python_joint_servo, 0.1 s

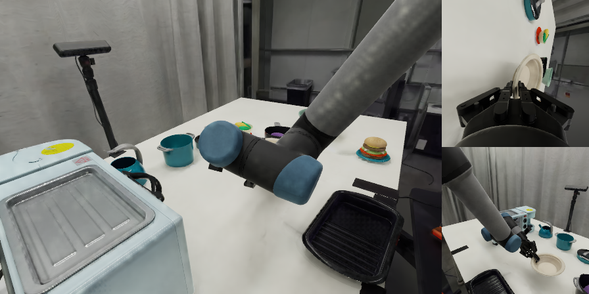R joints -183 -55 115 -159 -142 -12, 560 -85 87, 7 -79 -61, 6 -61 79, 13. Camera 347 422 430, 50 -73 -46, -84 -54 -5
arm.servo_j([-3.186, -0.962, 2.005, -2.773, -2.470, -0.213])
arm.gripper.move(0.013)

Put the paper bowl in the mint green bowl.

arm.servo_j([-3.184, -1.004, 2.003, -2.731, -2.470, -0.210])
